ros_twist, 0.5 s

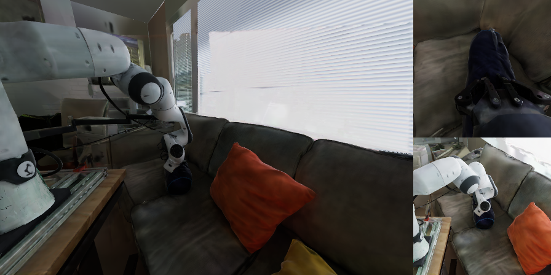R 331 622 299, -7 77 -64, 99 12 3, 26. Camera 392 -330 797, 16 94 -29, 99 -16 1

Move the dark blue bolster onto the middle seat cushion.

twist: {linear: {x: 0.028, y: -0.216, z: 0.071}, angular: {x: -0.05, y: 0.04, z: 0.22}}
gripper: {position: 0.000}
